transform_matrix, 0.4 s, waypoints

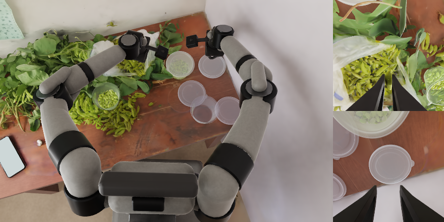R 547 -204 123, 1 -1 -100, 100 -1 1, 33. L 507 81 136, -1 1 -100, -98 21 1, 10. Camera -27 -28 1186, 29 0 -96, 3 -100 1
right matrix: 0.006 1.000 0.009 0.547 1.000 -0.006 -0.007 -0.204 -0.007 0.009 -1.000 0.123; gripper: 0.033
left matrix: -0.210 -0.978 -0.006 0.507 -0.978 0.210 0.007 0.081 -0.005 0.007 -1.000 0.136; gripper: 0.010

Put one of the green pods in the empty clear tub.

right matrix: 0.005 1.000 0.009 0.547 1.000 -0.005 -0.007 -0.204 -0.007 0.009 -1.000 0.124; gripper: 0.034
left matrix: -0.287 -0.958 -0.005 0.413 -0.958 0.287 0.001 -0.051 0.000 0.005 -1.000 0.144; gripper: 0.008
